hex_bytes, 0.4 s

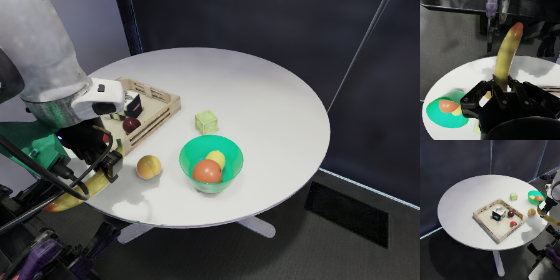R -222 377 272, 0 100 0, -88 0 47, 36. Camera 463, 1 71 71, 100 -1 0

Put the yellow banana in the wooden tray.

7FD7FC800800800800FF9
